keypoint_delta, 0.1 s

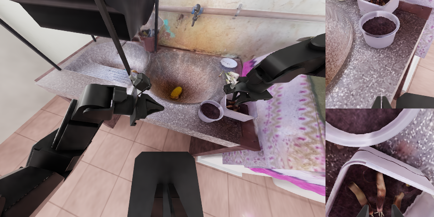R 316 321 222, 1 100 1, -10 -1 100, 20. L -6 259 149, 87 47 16, 17 1 -99, 1. Base. Camera 398, 0 87 50, 100 0 0

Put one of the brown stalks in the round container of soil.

R500503501501501498500500507 L500500500501500495499500504 B500500500
